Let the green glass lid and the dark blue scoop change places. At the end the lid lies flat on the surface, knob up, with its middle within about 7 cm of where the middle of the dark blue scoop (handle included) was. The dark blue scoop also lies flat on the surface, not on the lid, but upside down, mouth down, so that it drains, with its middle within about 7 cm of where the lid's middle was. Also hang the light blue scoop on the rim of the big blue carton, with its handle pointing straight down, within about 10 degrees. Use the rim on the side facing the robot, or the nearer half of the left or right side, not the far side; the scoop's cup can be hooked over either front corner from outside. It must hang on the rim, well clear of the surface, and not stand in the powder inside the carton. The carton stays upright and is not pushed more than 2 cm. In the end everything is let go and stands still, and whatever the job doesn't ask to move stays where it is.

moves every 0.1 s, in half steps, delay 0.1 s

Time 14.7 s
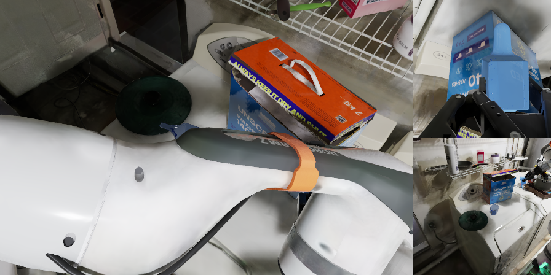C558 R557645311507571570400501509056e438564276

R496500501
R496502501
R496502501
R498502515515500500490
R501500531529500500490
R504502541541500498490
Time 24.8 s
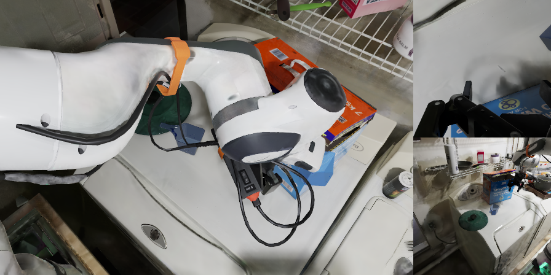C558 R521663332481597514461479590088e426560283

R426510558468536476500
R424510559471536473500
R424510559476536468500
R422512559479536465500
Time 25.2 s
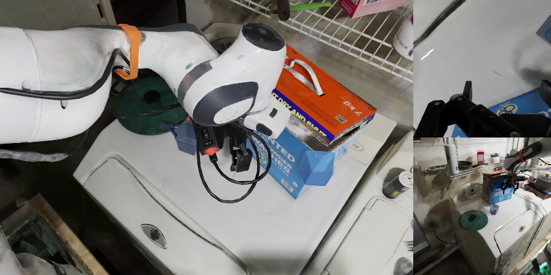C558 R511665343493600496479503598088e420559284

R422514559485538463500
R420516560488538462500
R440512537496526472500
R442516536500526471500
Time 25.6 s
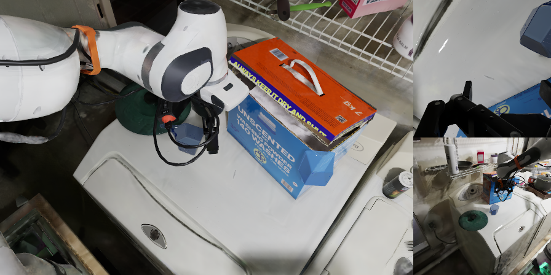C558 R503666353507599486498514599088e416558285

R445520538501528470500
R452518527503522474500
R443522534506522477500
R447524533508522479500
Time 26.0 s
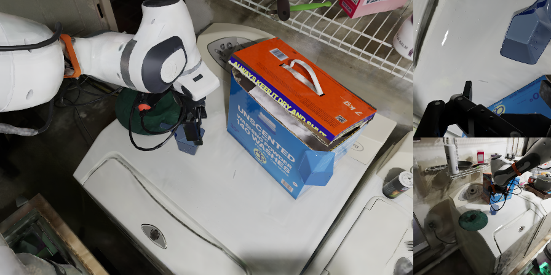C558 R497669360519597483513515598088e414558286

R450524530508522479500
R458520521507516483500
R463518517506514486500
R467518516507512489500
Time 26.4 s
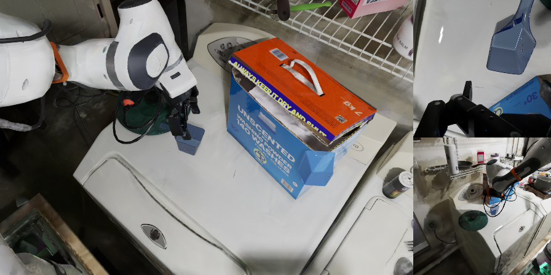C558 R491672366528595483526509596088e413558287

R471518515507510489500
R471518515506508492500
R472518512506506492500
R472518511507506494500
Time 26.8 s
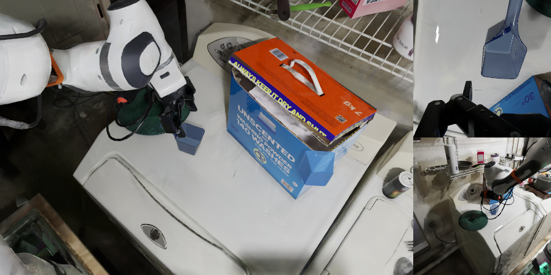C558 R489673369531594484532506595088e412558287

R474518510507506494500
R474518510505506494500
R477516507503504495500
R480514504
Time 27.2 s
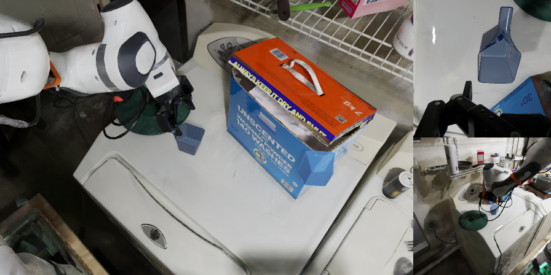C558 R487674371533593485536502593088e412558288

R484512501
R485510498
R485510498
R487508498
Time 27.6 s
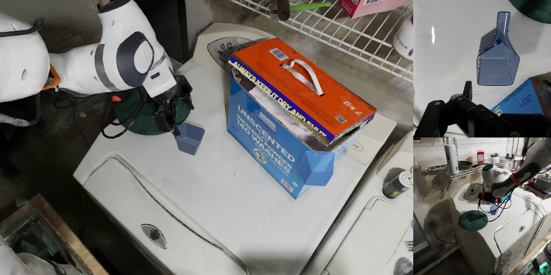C558 R486674371534593485538501593088e412558288

R491506497
R496502495
R501498496
R503494495
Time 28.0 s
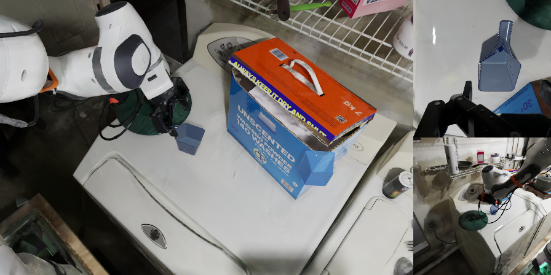C558 R484676372534593485537501593088e412558288

R503494497
R501494498
R499496498
hold
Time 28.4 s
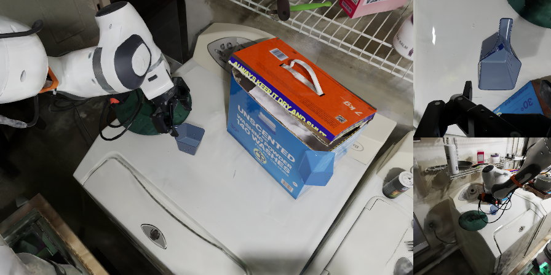C558 R484676371534593485537501593088e412558288

hold
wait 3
R508520506
R517540514
R519552513
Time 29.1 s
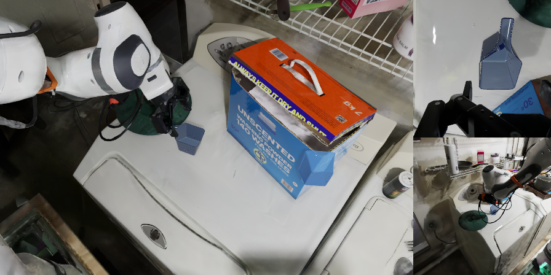C558 R484676371535593486537501593088e412558288

R518560511
R515558508
R514552506
R511546503
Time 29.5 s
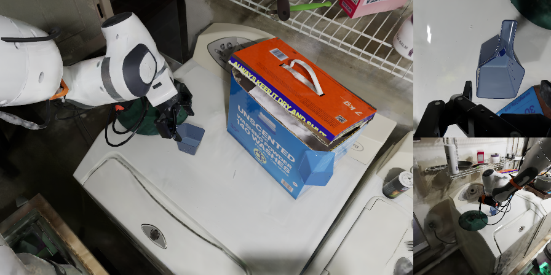C558 R486681371535593485536501593088e415559291

R510540499
R508536498
R507532496
R507528496
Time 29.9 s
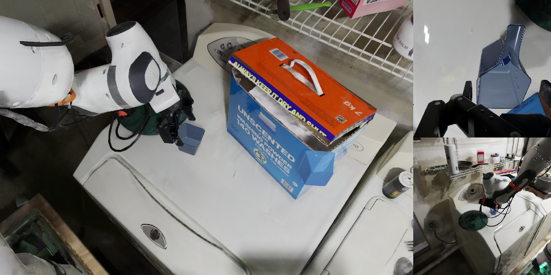C558 R487687370535593485536501593088e418560293

R507528496
R505526494
R505524496
R506520498
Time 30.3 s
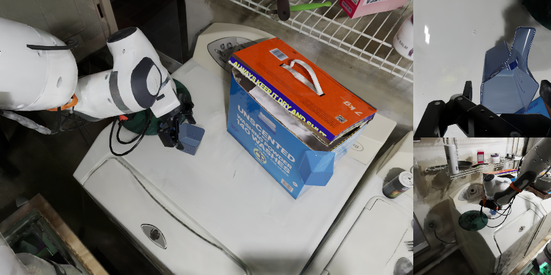C558 R487689369535593485536501593088e419560293

R505514503
R506512505
R506512505
R506512505502504501460
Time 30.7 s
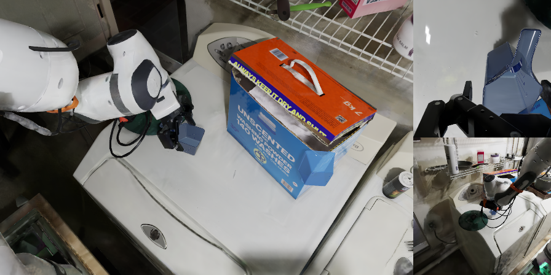C558 R487690369535593485536501593088e419560293

R506510505502502501460
R504508505501502502460
R502504506500500500460
R500500506500500500460
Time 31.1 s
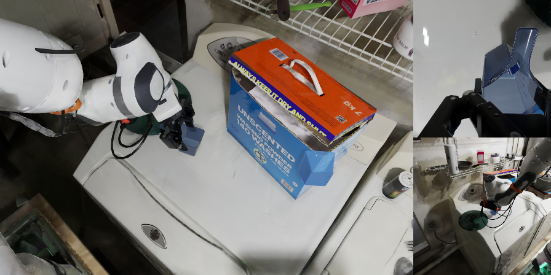C558 R488692368534593486537501593065e420560294

R499500504500500500460
R499500504500500500460
R501500504500500500460
hold
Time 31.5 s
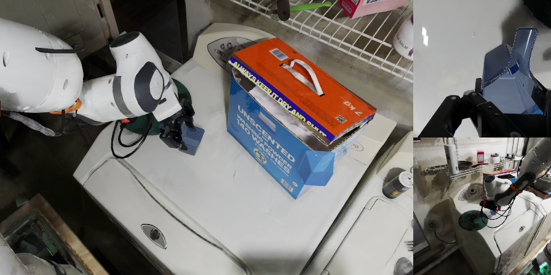C558 R488691369534593486537500593064e420560294

hold
hold
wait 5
R503470491493486498490
R506442486486472494490
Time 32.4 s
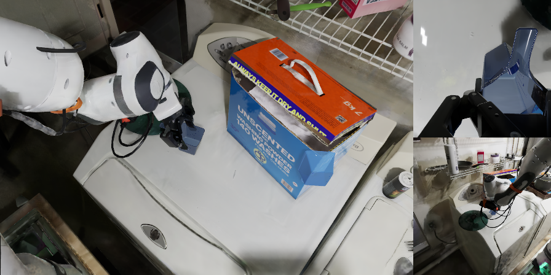C558 R488691369534593486537500593064e420560294

R511430476479458494490
R512422465473452494490
R512436457468452497490
R510454451465452500490
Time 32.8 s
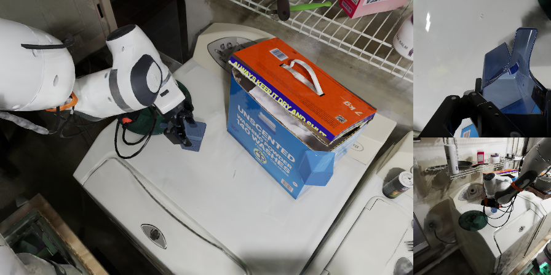C558 R490685368538591485520508598064e417559292

R510470449462454505490
R510478449462454505490
R512480448461454508490
R512480450461454510490
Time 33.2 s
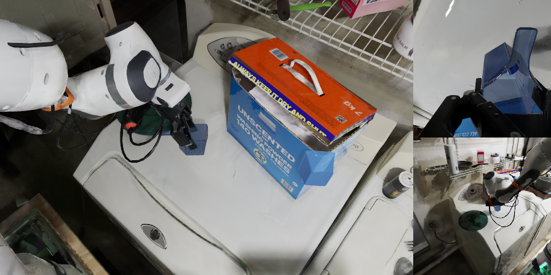C558 R492682363541589478499525597064e416559290

R513478452459454510490
R515478454460456512490
R516478456460456512490
R516478456460456514490
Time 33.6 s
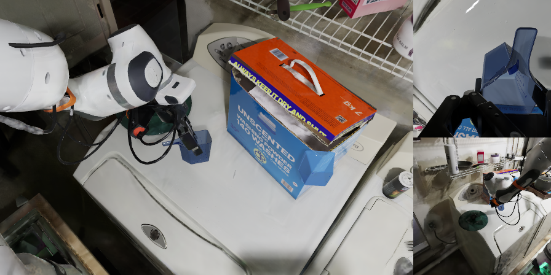C558 R494682357542586470477541588064e416559290

R516480457460456514490
R516482457461458516490
R517484459459458517490
R517486459460458518490
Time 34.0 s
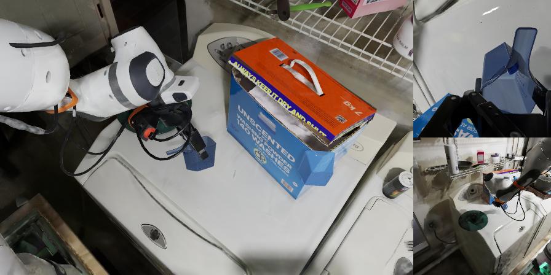C558 R496681352543583464460553575064e416559290

R518488461458460521490
R518490461458460521490
R519494461459462523490
R519496461457462523490
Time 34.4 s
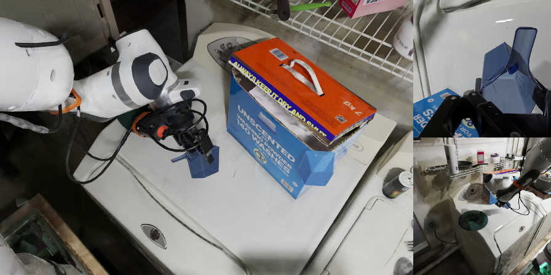C558 R498680346543579456441562552064e417559291

R518496461458462525490
R518496463458464525490
R518496463458464527490
R519496465458466527490
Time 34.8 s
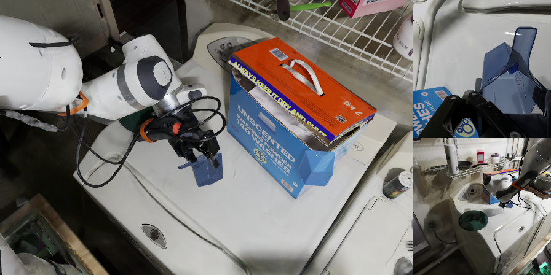C558 R500681340543574449427562528064e419560293

R520496463459466529490
R520496463459466529490
R520496463459468531490
R518496463459468531490
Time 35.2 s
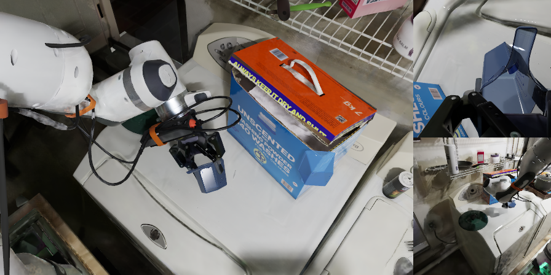C558 R503682335543569442417555503064e422561295

R518496463460470533490
R518496463458470534490
R519500465458472534490
R519502465458472536490
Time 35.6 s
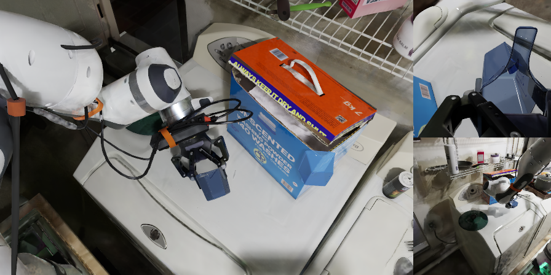C558 R505682330543563435411541481064e425563298

R517510468459474537490
R517516468459476537490
R515522474463478536490
R513524479468482533490
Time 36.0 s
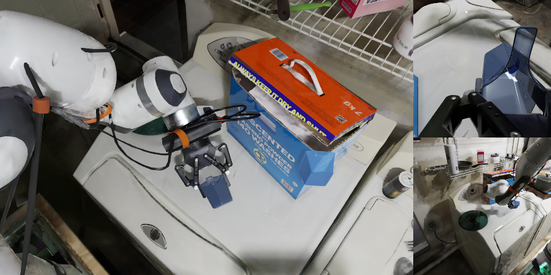C558 R507685326542556429409521463064e429565301

R510522484473484529490
R509512489480488523490
R508508491486494517490
R507506494493496511490
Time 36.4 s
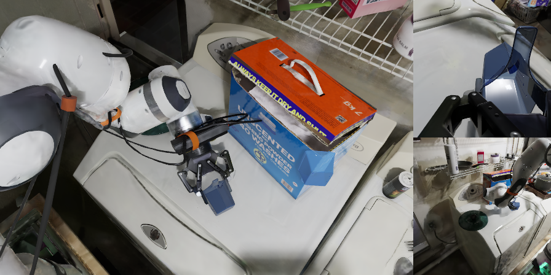C558 R507690324541552425411506455064e433568305

R507506494494498508490
R505508494495498506490
R505508494497498505490
R505504494
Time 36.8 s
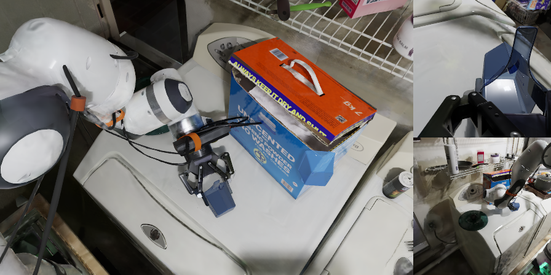C558 R508692323541551424411503454064e434569306

R503500495
R503498497
R503498497
R503498497
R503498497
R501498498
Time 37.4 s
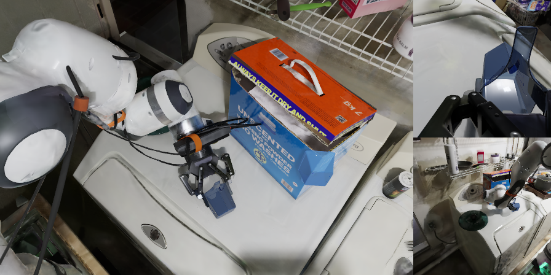C558 R508692323540551424411503454064e435570307

hold
hold
R499498504
R497498505
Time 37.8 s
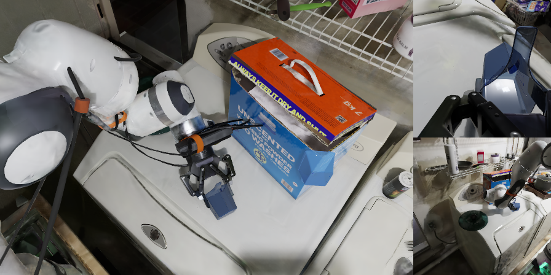C558 R509692322540551424411501454064e435570306

hold
hold
hold
hold
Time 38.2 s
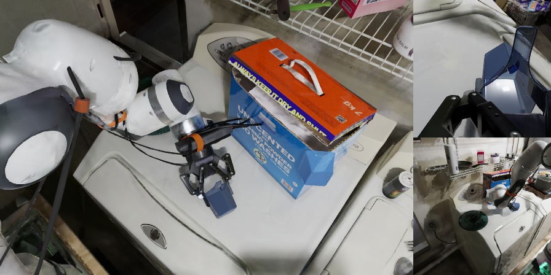C558 R508692323540552424411501454064e435570306

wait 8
R497500497
R497500497
R497500497500500500525
R497500497500502500525
R497502497500502500525
R497502497500502500517
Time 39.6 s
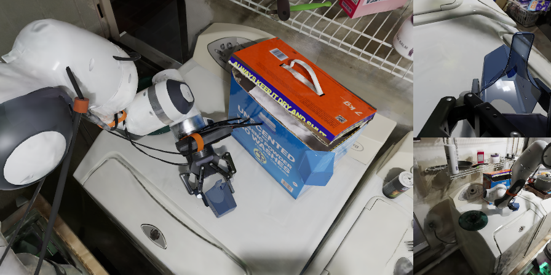C558 R509692323540552424411501454076e435570306

R497502497500500500508
hold
hold
hold
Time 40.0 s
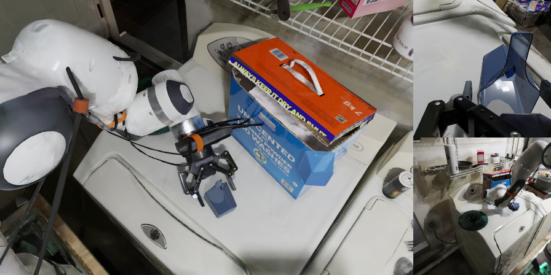C558 R508692323540552424411501454088e435570306

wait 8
R481476535502502501500
R463452570506502505500
R451444592512500507500
R447440602513500509500
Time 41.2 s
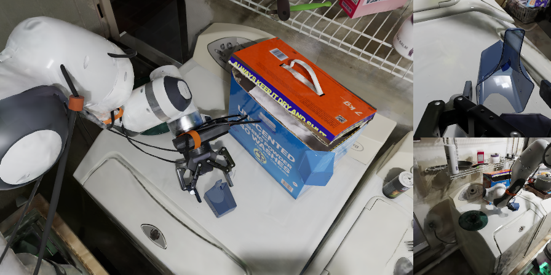C558 R507691325539554425411502454088e434569306

R449444593514500511500
R467460562507500510500
R468470560510502512500
R465476563512502513500
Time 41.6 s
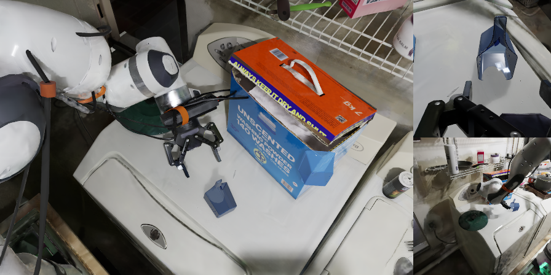C558 R498684340538563432411503454088e428566304

R457476578517502516500
R466480567514500512500
R463480572517498514500
R460482577519498515500
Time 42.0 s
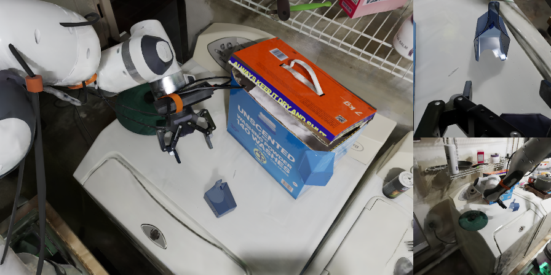C558 R492681349533570437411503455088e426565303

R455482585524498518500
R464482569519498513500
R465482571519498513500
R462482574519498515500
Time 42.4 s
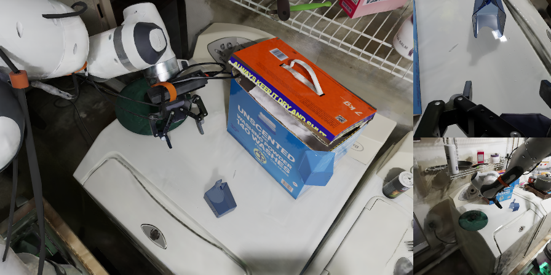C558 R486678359529579446410503456088e423564302

R455482587522498518500
R464486569517498514500
R463488572519498513500
R459492577519498515500
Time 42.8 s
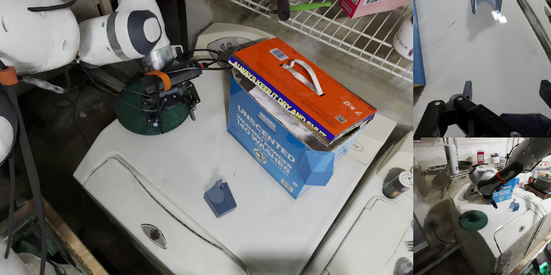C558 R481676369524586456410503456088e422563301

R453494587522498516500
R463494570517498514500
R461498572517498514500
R459502577519496515500
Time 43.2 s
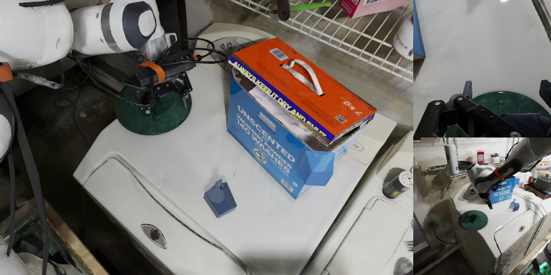C558 R475675379519592466410503457088e421563301

R451504588524496518500
R461504572517496514500
R461506572517498514500
R457508580519498515500
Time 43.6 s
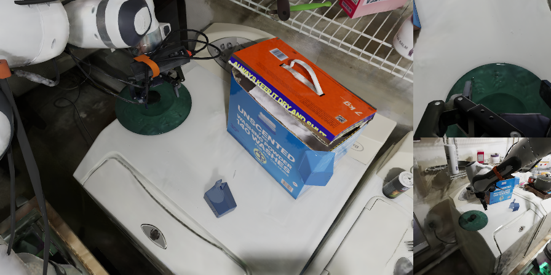C558 R468675389514596477410503457088e421563301

R453512587522498516500
R462512576517496516500
R466514569515496514500
R471514563512496513500
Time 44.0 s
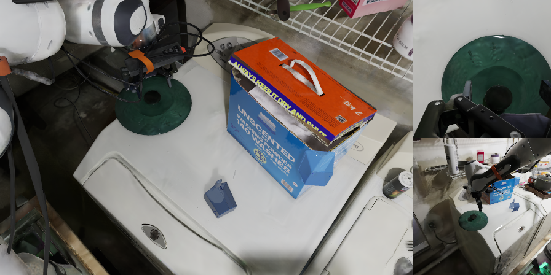C558 R463674398509599487409503458088e420563302

R472514561510496514500
R474514554508496512500
R477514549507496510500
R480514544505496509500
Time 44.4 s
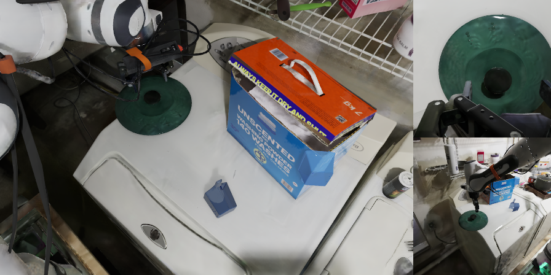C558 R459675405505600495409502458088e421564303

R482514539505496509500
R482512537505496509500
R484512536505496509500
R484512536503496510500
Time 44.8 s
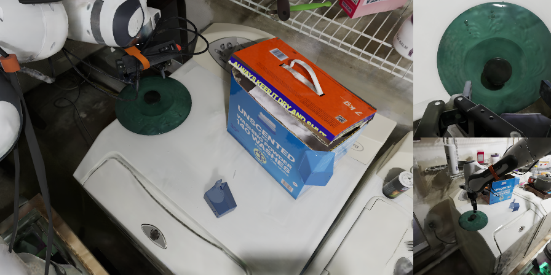C558 R457675409503600498409502458088e421564304

R486512531502494508500
R489512526500494506500
R492512521500494506500
R491512519500496506500
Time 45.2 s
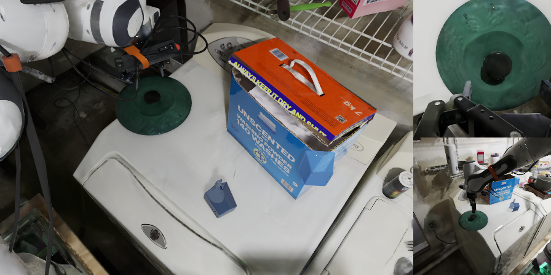C558 R456675410502600500409502458088e421564304

R493512519498496507500
R493512519498496507500
R494512516497496505500
R497508509
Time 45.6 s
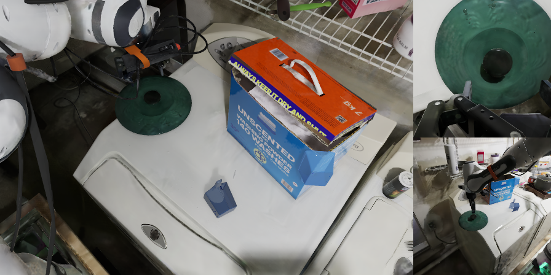C558 R456676412501600501410501457088e422565305

R497504503
hold
R498494494
R498494494
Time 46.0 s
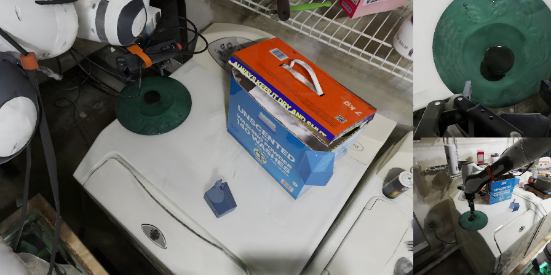C558 R455677413500600500410500456088e424566307

R498496494
R501496496
R501498496
R501498496
R501498496
R501498496
R501498496
R501498496
R501498496
R501500496
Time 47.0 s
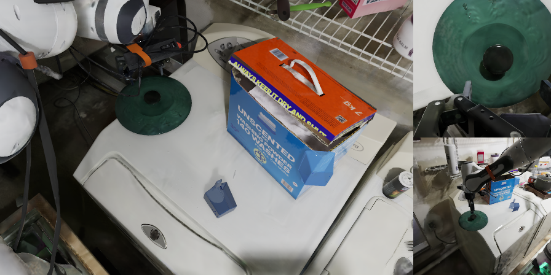C558 R455677413499600499410499456088e424566307

R501500496
R501502496
R501502496
R501502496
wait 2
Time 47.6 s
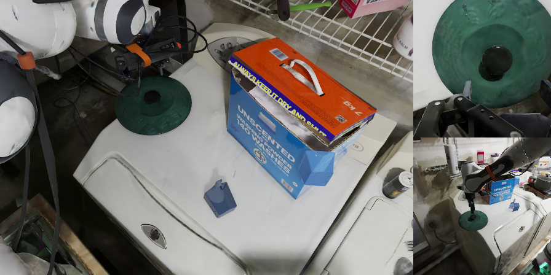C558 R455677413500600499410499456088e423566307

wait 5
R509526503
R520550502
R520564502
R518572505
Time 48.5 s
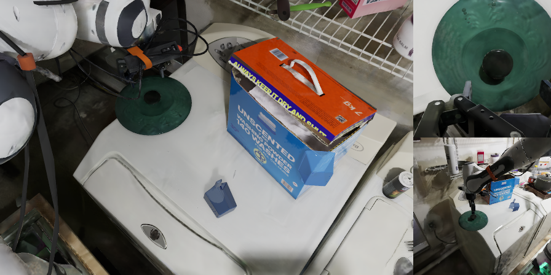C558 R456678412500600499410499457088e423566306

R512568507
R511560507
R509552508
R508544506
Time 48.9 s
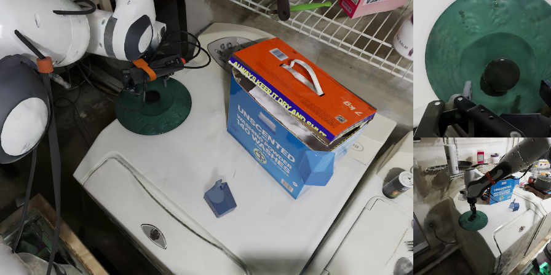C558 R457687410498600499409498458088e426568309

R506538507
R506532507
R504530505
R502530506
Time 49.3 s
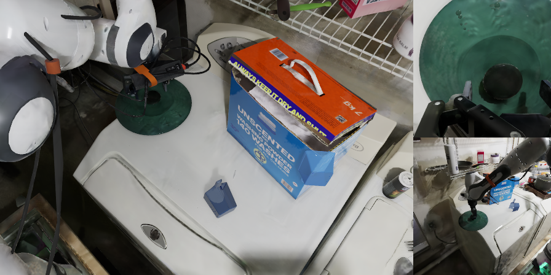C558 R457691410498600499410498457088e427568310

R502530506
R502526506
R505522509
R505516511
